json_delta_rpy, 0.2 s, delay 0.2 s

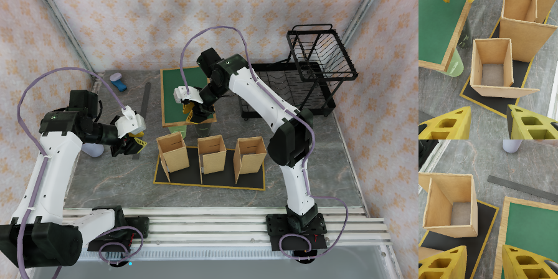R 320 59 225, -19 67 -71, 95 30 3, 33. L 223 198 240, 26 -65 -71, -94 -33 -3, 33. Camera -131 -2 854, 49 -1 -87, -2 -100 0

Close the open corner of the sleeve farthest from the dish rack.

{"right": {"position": {"x": 2.2, "y": -5.7, "z": 0.9}, "rotation": {"roll": -0.4, "pitch": 0.0, "yaw": -0.2}, "grip": 0.35}, "left": {"position": {"x": -1.0, "y": -0.5, "z": -0.2}, "rotation": {"roll": 0.0, "pitch": 0.1, "yaw": 0.1}, "grip": 0.36}}
